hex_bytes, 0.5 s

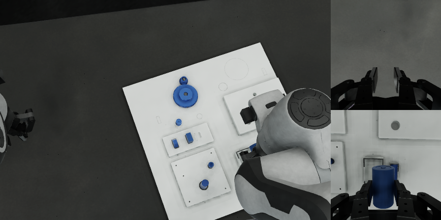R 217 919 203, 0 100 0, 93 0 36, 31. L -309 826 221, 0 100 0, 94 0 35, 26. Camera 1007, 0 95 32, 100 0 0

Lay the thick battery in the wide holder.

8047DA82D7F2801801FFF800800800800800800B0F
